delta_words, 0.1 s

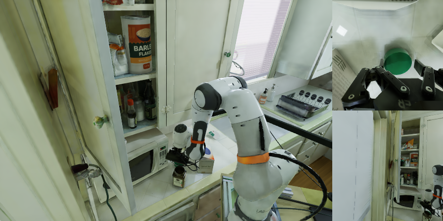R 84 915 836, 1 98 18, -94 -5 35, 71. Camera 940, 0 51 86, 100 0 0

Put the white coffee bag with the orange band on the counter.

R right 19 up 70 near 22 tipaway 1 cw 1 tipright 1 open 1
